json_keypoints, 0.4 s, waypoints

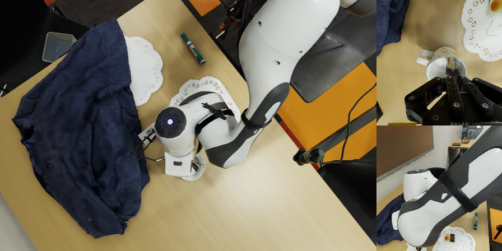R 624 193 114, 2 22 -98, -100 -3 -3, 9. Camera 655 226 1129, -9 -11 -99, -79 62 0
{"arm": {"points": [621.8, 167.0, 231.3, 638.6, 193.2, 114.5, 609.7, 192.4, 113.7]}}

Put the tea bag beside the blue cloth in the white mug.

{"arm": {"points": [629.6, 167.9, 215.0, 641.9, 195.9, 98.5, 621.8, 195.2, 97.9]}}
